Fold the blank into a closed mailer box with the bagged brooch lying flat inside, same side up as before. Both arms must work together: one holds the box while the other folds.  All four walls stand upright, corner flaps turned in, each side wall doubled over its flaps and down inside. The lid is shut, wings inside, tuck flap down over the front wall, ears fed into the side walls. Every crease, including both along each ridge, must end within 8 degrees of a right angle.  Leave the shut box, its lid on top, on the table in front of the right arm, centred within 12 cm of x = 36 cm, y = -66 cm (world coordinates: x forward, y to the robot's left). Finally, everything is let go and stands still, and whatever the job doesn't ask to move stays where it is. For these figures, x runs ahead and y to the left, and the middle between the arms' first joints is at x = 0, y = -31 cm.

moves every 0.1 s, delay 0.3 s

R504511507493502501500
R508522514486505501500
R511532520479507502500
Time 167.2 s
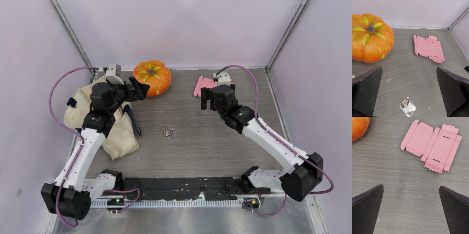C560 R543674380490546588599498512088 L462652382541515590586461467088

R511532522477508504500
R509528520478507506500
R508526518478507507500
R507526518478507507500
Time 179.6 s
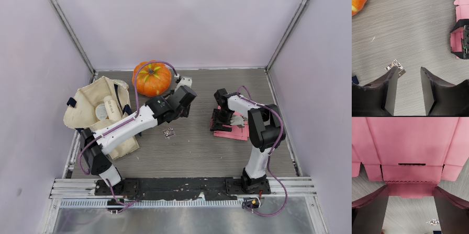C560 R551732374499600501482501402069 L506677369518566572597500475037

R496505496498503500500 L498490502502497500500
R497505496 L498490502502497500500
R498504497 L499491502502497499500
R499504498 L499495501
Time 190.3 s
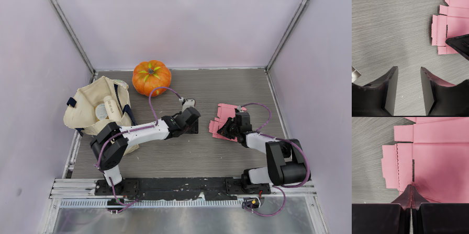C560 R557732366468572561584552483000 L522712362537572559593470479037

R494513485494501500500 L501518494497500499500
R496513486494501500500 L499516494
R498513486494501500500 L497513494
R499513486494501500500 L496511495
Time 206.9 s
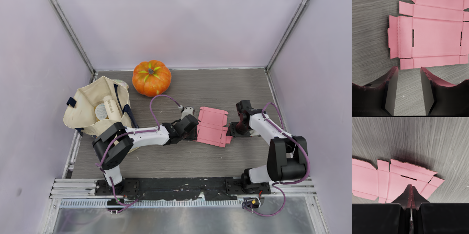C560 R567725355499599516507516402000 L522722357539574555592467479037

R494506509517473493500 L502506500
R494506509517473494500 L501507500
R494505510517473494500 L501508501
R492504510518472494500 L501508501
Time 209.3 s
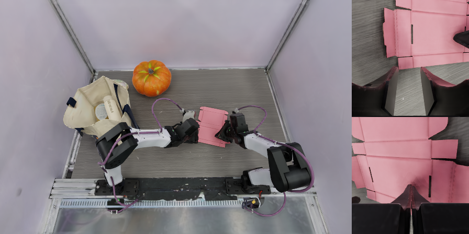C560 R554733360471578555584549475000 L523727355541573554591467477037

R503513496 L499507503
R504513495 L500506503
R504513495 L499507503
R504513495 L499506503
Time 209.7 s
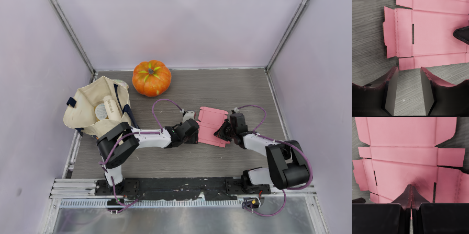C560 R553733362469575558583552478000 L523728355541573554591467477037

R504513494499499497500 L499504502
R505513493498499497500 L499501502
R505513493498499497500
R505513493498499497500
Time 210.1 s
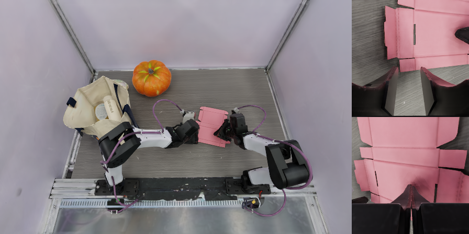C560 R552733363468574559582553479000 L523730355539574555592467478037

R505513493498499497500
R505513493497499497500
R505513492497499497500
R505513492497499497500 L500503500
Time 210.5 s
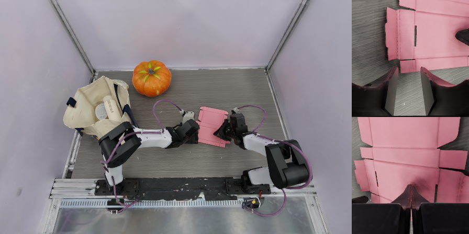C560 R552733363468574559582553479000 L523729356539573556592467479037

R505513492497499497500 L500505500
R505513493497499497500 L500508500
R505513493497499497500 L500510500
R505513492497499497500 L500510500
R505513492497500497500 L501509500
R505513492497500497500 L500511499
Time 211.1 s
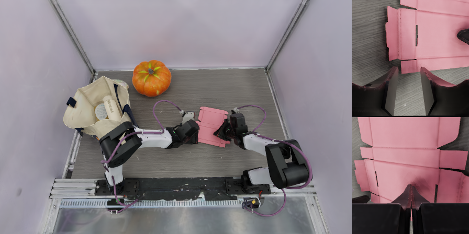C560 R552733363468574560583553479000 L523731356539574555592467479037

R505513492497500497500 L498514498
R505513492497500497500 L497514498
R505513492497500497500 L500500500500500500500
R505513492497500497500 L500500500500500500500
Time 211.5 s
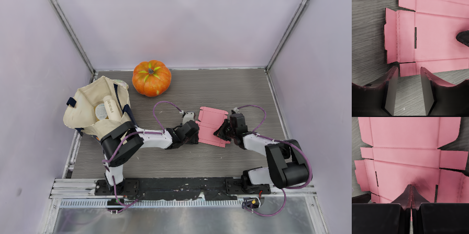C560 R552733363468574560582553480000 L524731356541572557591465478037

R505513492497500497500
R505513492497500497500
R505513492497500497500 L500501498499500501500
R505513492497500497500 L501501496498501502500
R505513492497500497500 L502501495498501503500
R505513492497500497500 L502501494497501504500
R505513492497500497500 L503501494497501504500
R505513492497500497500 L503501494497501504500
R505513492497500497500 L503500495497501503500
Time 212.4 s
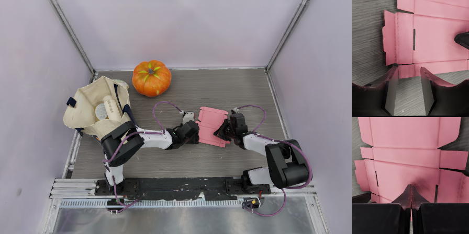C560 R552733363468574560582553480000 L525731357541571558591465479037

R505513492497500497500 L503500495498501502500
R505513492497500497500 L503499495498502502500
R505513492497500497500 L503498495498502502500
R505513492497500497500 L504497496498502501500
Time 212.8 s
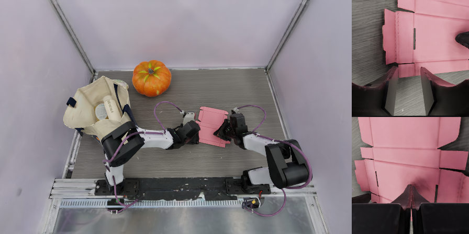C560 R552733363468574560582553480000 L525731356539572558592466479037

R505513492497500497500 L504496497
R505513492497500497500 L504495498
R505513492497500497500 L505493498
R505513492497500497500 L508492498
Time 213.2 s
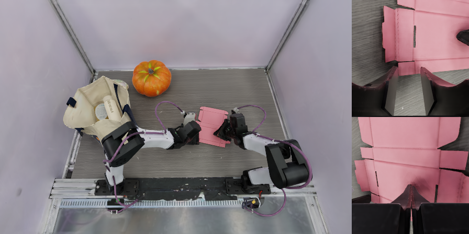C560 R552733363468574560582553480000 L525731356538573557592468479037

R505513492497500497500 L510491498
R505513492497500497500 L514490498
R505513492497500497500 L517490498
R505513492497500497500 L520491497500501497500
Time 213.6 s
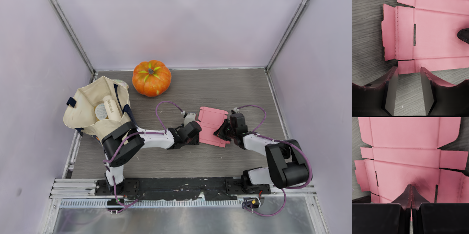C560 R552733363468574560582553480000 L524731355537574556593469479037

R505513492497500497500 L522490496500501496500
R505513492497500497500 L522489497500502494500
R505513492497500497500 L522488497500502493500
R505513492497500497500 L522488497500502492500
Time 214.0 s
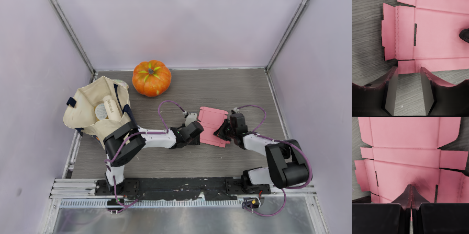C560 R552733363468574560582553480000 L525732355533576556594473480037

R505513492497499497500 L520488498507501495500
R505513492497499497500 L519487499514501498500
R505513492497500497500 L517487500520500501500
R505513491497500497500 L515486502524500502500
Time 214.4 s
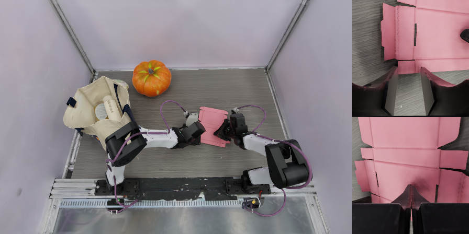C560 R552733363468573560582553480000 L525732355531576557595475481037

R506513491496500497500 L513487504526500503500
R506513491496500497500 L510487505527499503500
R505513491496500497500 L509487507528499503500
R505513491496500497500 L507486508529498504500
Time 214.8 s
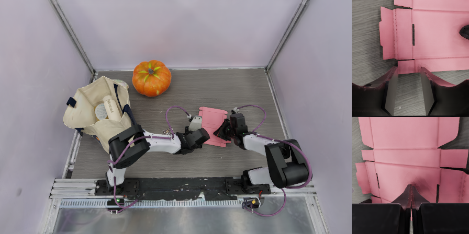C560 R552733363468573560583553480000 L526731354525569568597487478037

R505513491496500497500 L507486509522498500500
R505513491496500497500 L507486509515498497500
R506513490496500497500 L507486509509499494500
R506513490496500497500 L507487508506499494500
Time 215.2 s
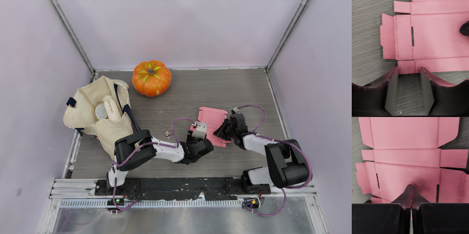C560 R552733363468573560583553480000 L526731353519553582597503475037

R505513490496500497500 L505490506504499494500
R505513490496500497500 L504493505502500495500
R505513490496500497500 L503495503502500496500
R505513490496500497500 L502497501
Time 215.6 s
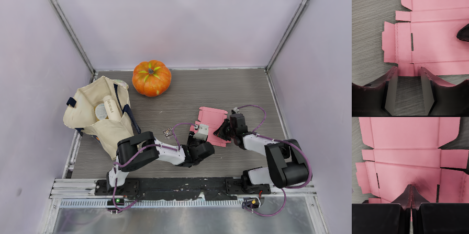C560 R552733363468573561583553480000 L527729355519546587597505477038

R505513490496500497500
R505513490496500497500 L497501499
R505513490495500497500 L496502500
R505513490496500497500 L497501499
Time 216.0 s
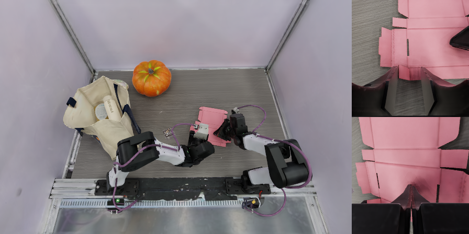C560 R552733363468573561583553481000 L529728355521543588597500477038

R506513490496500497500
R505513490496500497500
R505513490496500497500
R505513490495500497500 L499500500499497501495
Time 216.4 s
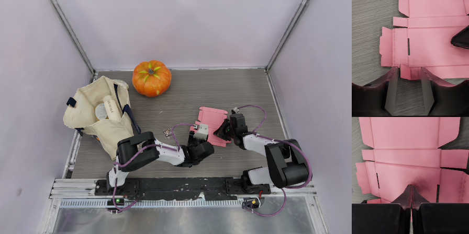C560 R552733363468573561583553481000 L528728355521543588597501476038

R505513490496500497500 L500500499499495501495
R505513490496500497500 L501499500499495500495
R505513490496500497500 L503496502501495499495
R505513490496500497500 L503496502501496498495
R505513490496500497500 L502497502502496499495
R505513490496500497500 L503497503502496498495
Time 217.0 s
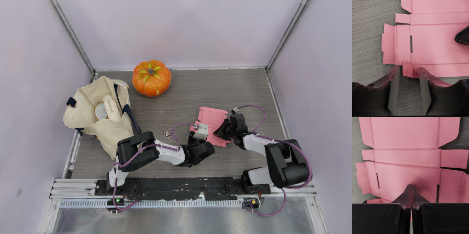C560 R552733363468573561583553481000 L527729355519545587597503478032

R505513490496500497500 L504497503502497499495
R505513490495500497500 L502499502501498499495
R505513490495500497500 L500501501500499500495
R505513490496500497500 L499502500500500501495
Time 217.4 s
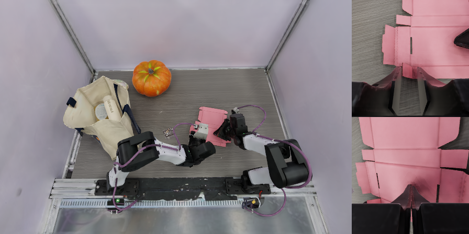C560 R552733363468573561583553481000 L528728355517544588598501480024

R505513490496500497500 L500501500500500501495
R505513490496500497500 L500501500500500500495
R505513490495500497500 L500500500500501500495
R505513490496500497500 L501499500500501500495
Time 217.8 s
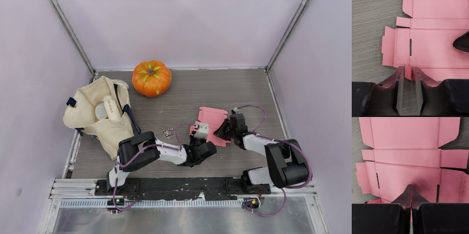C560 R552733363468573561583553481000 L528728355516544589598502482019

R505513490496500497500 L501499500500501500495
R505513490496500497500 L501499500500500500495
R505513490496500497500 L501499500500500500495
R505513490496500497500 L501500500500500500495
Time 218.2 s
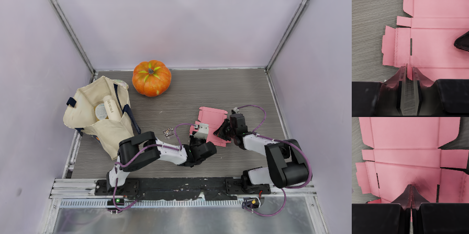C560 R552733363468573561583553481000 L528728355516544589598502482012

R505513490495500497500 L501499500
R506513490495500497500
R506513490495500497500
R506513490495500497500
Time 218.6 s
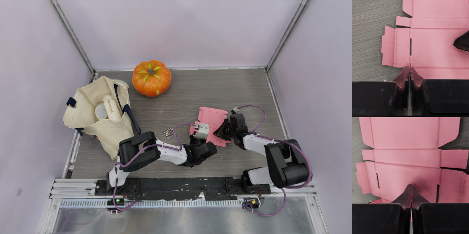C560 R552733363467572561582553481000 L528728355516544589598502481002

R506513490495500497500 L500500502493500501500
R506513490495500497500 L500499504485500503500
R506513490495500497500 L501500505478500504500
R506513490495500497500 L501501505474500503500
R506513490495500497500 L501501505473499502500
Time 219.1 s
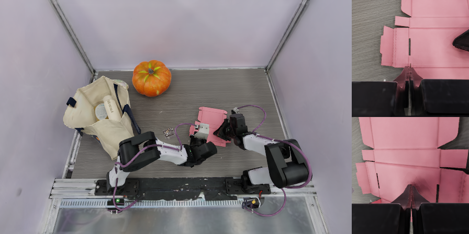C560 R552733363467572561582553481000 L528728355515546588598503481001

R506513490495500497500 L501503504472499501500
R507514490495500496500 L501504503472499501500
R507514489495500496500 L501504503472499501500
R507513489495500497500 L501504503472498501500
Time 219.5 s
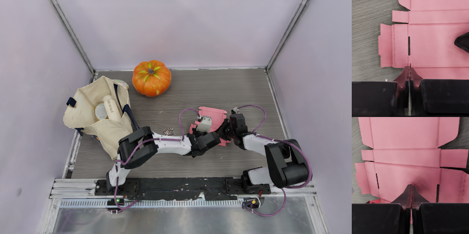C560 R552732364467572561582553481000 L529728357512565575598506480001

R506513489495500497500 L501504503472498501500
R506514489495500497500 L501504502472498501500
R506513489495500497500 L501504502472498501500
R506513489495500497500 L501502500479498500500
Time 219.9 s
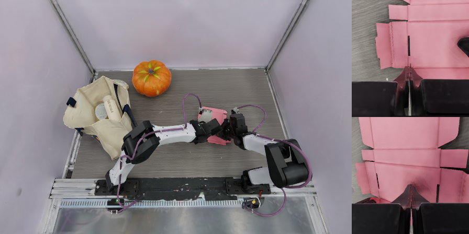C560 R552732364467572561582553481000 L529729359507584554598506479001

R506513489495500497500 L500501498486498499500
R506512489495500497500 L500500497493499498500
R506512489495500497500 L500499497496499498500
R506512489495500497500 L500499497496499498500
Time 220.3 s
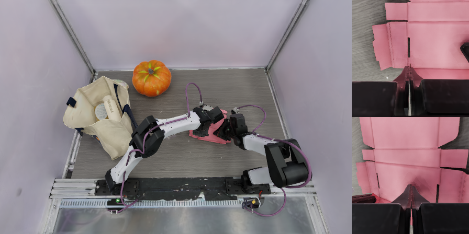C560 R552733364467572561582553481000 L529730360503593537598505480001

R506513489495500497500 L500499497496499498500
R506512489495500497500 L501499497496499498500
R506512489495500497500 L501499497497499498500
R506513489495500497500 L501499497
R506512489495500497500 L501499497
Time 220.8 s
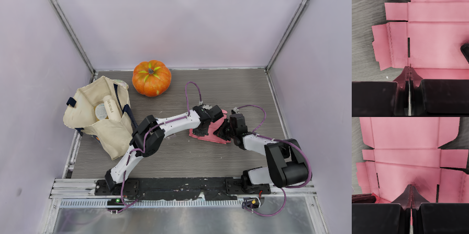C560 R552733364467572561582553481000 L529730360504594534598503480001

R506512489495500497500 L500499498
R506512489495500497500 L500499498
R506513489495500497500 L500499498
R506512489495500497500
R506512489495500497500
R506512489495500497500
R506512489495500497500
R506512489495500497500
R506512489495500497500
R506512489495500497500 L500499499500500500526
R506512489495500497500 L500499499500500500526
R506512489495500497500 L499499500500500500521
R506513489495500497500 L498499503
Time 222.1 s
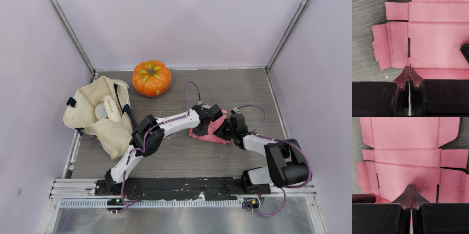C560 R552733364467572561582553481000 L530730360505594533598502481003

R506513489495500497500 L498499504
R506513489495500497500 L498499503
R506512489495500497500 L498499503
R506512489495500497500 L498499503
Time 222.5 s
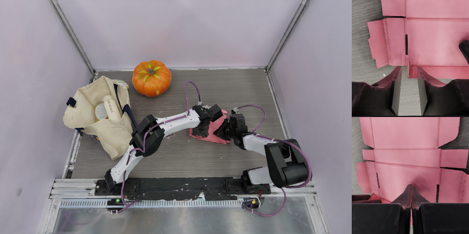C560 R552733364467572561582553481000 L530730359506595530598500482027

R506513489495500497500 L498499503
R506512489495500497500 L498499503
R506512489495500497500 L499499502
R506512489495500497500
R506513489495500497500
R506513489495500497500
R506512490495500497500
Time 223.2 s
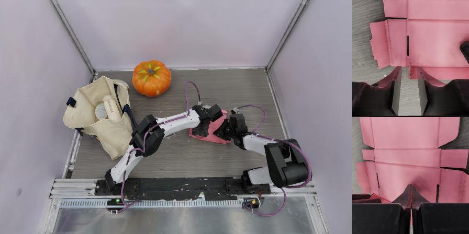C560 R552733364467572561582553481000 L530730359505595532598501482027

R506512489495500497500 L500499500508501499500
R506512489495500497500 L500498500515501497500
R506512489495500497500 L501497501522501495500
R506513489495500497500 L509492505526501492500
R506513489495500497500 L513491508528500491500
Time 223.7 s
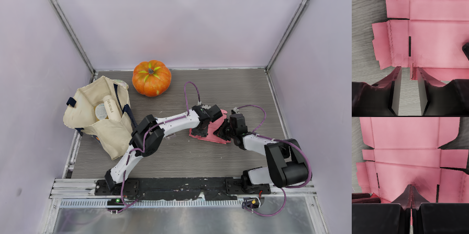C560 R552733364467572561582553482000 L528731359503594534598503482027

R506513489495500497500 L514492511529499491500
R506512489495500497500 L513493513529499491500
R506512489495500497500 L512493513530499491500
R506512489495500497500 L512491512530499490500
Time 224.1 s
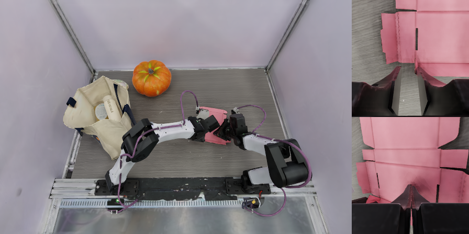C560 R552733364467572561582553482000 L526730357507585552598505480027

R506512489495500497500 L512489512530499490500
R506512489495500497500 L512488511530498489500
R506513489494500497500 L512487511531498489500
R506512489495500497500 L512486511523498490500
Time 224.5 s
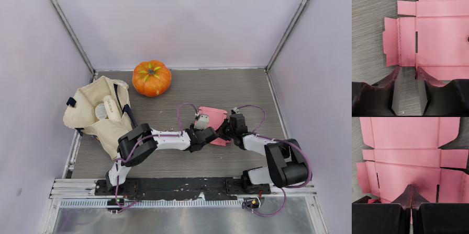C560 R552733364467572561582553482000 L526731357511569571598506479027

R506512489495500497500 L512486510516498492500
R506512489495500497500 L512487510509498493500
R506512489494500497500 L509492507506498495500
R506512489494500497500 L506497505504499497500
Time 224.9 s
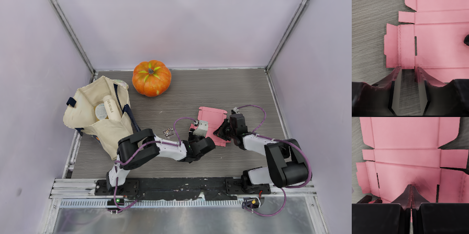C560 R552733364467572561582553482000 L526730357515550585598506479027

R506513489495500497500 L504499504503499497500
R506512489495500497500 L503501503
R506512489495500497500 L502504502
R506512489494500497500 L500506500
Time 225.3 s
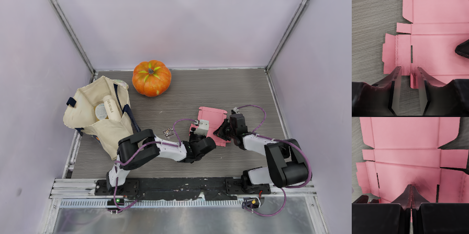C560 R552733364467572561582553482000 L528727359517544588598502480027

R506513489494500497500 L499508499
R506512489495500497500 L498508498
R506513489495500497500 L498508499498500503500
R506512489495500497500 L498507499
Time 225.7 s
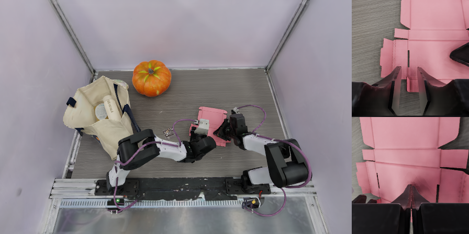C560 R552733364467572561582554482000 L530726360517542589598500481027

R506512489494500497500 L498505499
R506512489494500497500 L499502499
R506513489494500497500
R505512489495500497500
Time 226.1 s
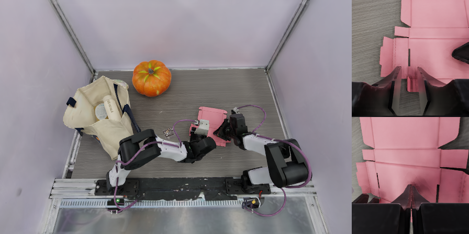C560 R552733364467572561582554482000 L529727360517543589598501481027

R505512489495500497500 L502499499
R505512489495500497500 L503498500
R506512489495500497500 L503497500
R506513489494500497500 L504497501
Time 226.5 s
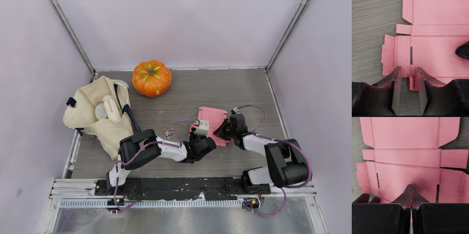C560 R552733364467572561582554482000 L528728360516544588598504481027

R506513489494500497500 L504497500
R506512489495500497500 L504497501
R506512489495500497500 L503498500
R506512489495500497500 L502498500
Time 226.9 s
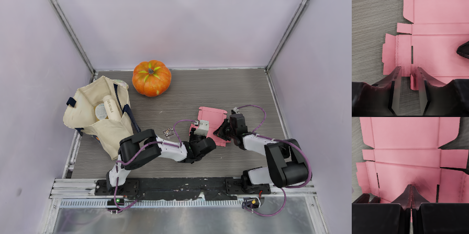C560 R552733364467572561582554482000 L528728360515544588598504481027

R506513489494500497500 L502499500
R506512489494500497500
R506512489494500497500 L502499500500500499495
R506513489494500497500 L502499500500500499495
R506513489495500497500 L502500500500500499495
R505512489495500497500 L501500500500500500495
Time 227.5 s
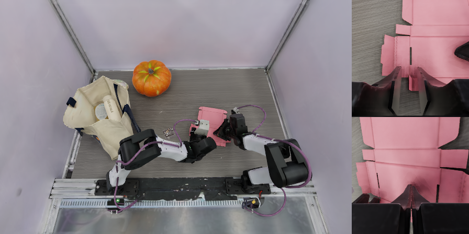C560 R552733364467572561582554482000 L529728360516544588598503481026

R505512489494500497500 L500501500500500500495
R506512489494500497500 L500501500500500500495
R506512489495500497500 L500501500500500500495
R506512489495500497500 L500501500500500500495
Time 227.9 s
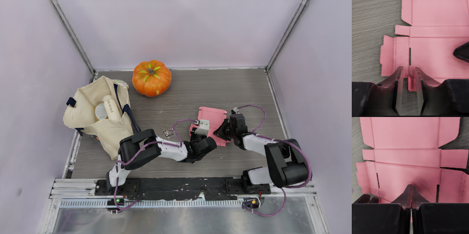C560 R552733364467572561582554482000 L529727360516544588598502481019

R506513489494500497500 L500501500500500500495
R506513489494500497500 L500501500500500500495
R506512489495500497500 L500501500500500500495
R506512489494500497500 L500501500500500500495
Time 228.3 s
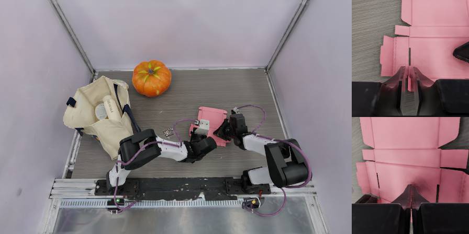C560 R552733364467572561582554482000 L529727360516544588598502481013

R506512489494500497500 L500501500500500500495
R506512489494500497500
R505512489495500497500
R505512489495500497500
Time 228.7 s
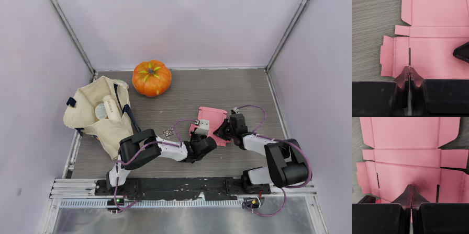C560 R552733364467572561582554482000 L529727360516544588598502481002

R506512489494500497500 L500502502493500501500
R506512489494500497500 L501503504486500503508
R506513489494500497500 L501504504479500504500
R506513489494500497500 L501505504475500503500
R506512489495500497500 L500506503473499503500
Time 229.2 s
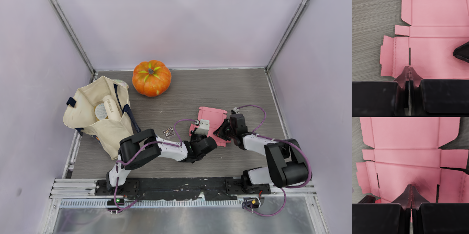C560 R552733364467572561582554482000 L529728360515547587598503481001

R506512489495500497500 L499506502473499503500
R505512489494500497500 L499507501472499503500
R506512489494500497500 L499507500472499503500
R506513489494500497500 L499506500472499503500
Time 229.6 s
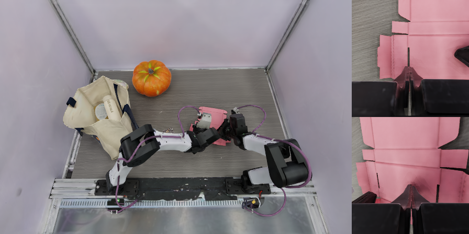C560 R552733364467572561582554482000 L530729362512564576598504481001

R506512489495500497500 L499506499473499503500
R505512489494500497500 L498506498473499502500
R505512489494500497500 L498506498473499502500
R506512489494500497500 L498504497480499501500
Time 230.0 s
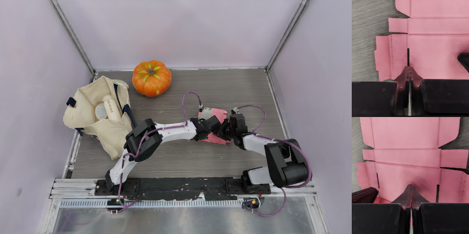C560 R552733364467572561582554482000 L530731363508582557598504480001

R506513489494500497500 L498502496487499500500
R506512489494500497500 L498499495493499499500
R506512489495500497500 L499498495496500500500
R506512489495500497500 L498498495496500500500
